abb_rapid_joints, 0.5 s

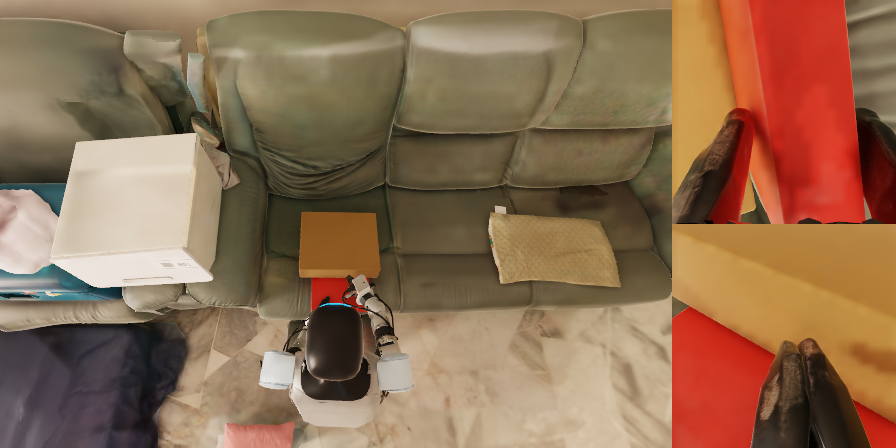R joints -27 -4 7 42 0 -12 23, 283 -45 560, 70 54 -47, 56 -82 -11, 0. L joints -13 8 -29 42 82 5 22, 196 40 504, 78 -35 -53, -50 17 -85, 51. Camera 69 10 1797, 33 0 -95, 3 -100 1
T_ROB_R: MoveAbsJ [-27.3,-4.0,7.4,42.2,0.4,-11.8,22.8], vmax, fine, tool0;
T_ROB_R: g_MoveTo 0.0;
T_ROB_L: MoveAbsJ [-13.3,7.9,-28.8,42.1,81.9,5.3,22.0], vmax, fine, tool0;
T_ROB_L: g_MoveTo 50.5;

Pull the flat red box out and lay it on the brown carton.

T_ROB_R: MoveAbsJ [-33.8,-3.7,5.8,53.0,1.2,-16.2,23.6], vmax, fine, tool0;
T_ROB_L: MoveAbsJ [0.5,11.9,-31.0,20.6,83.5,7.9,13.5], vmax, fine, tool0;
T_ROB_L: g_MoveTo 0.4;
